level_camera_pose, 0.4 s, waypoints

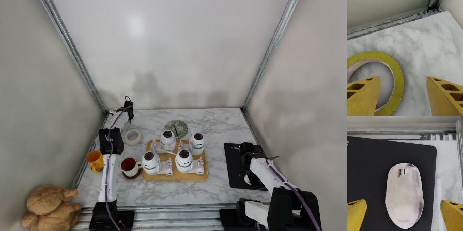R 421 773 295, 57 82 5, 4 3 -100, 88. L -436 793 711, -68 66 32, 39 -4 92, 54. Camera 841, -2 72 69, 100 2 0
R605693324557582505504503400088 L391698428432566532539496592054

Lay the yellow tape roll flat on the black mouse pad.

R604690323558581502504500400088 L388706428428564528537501593055
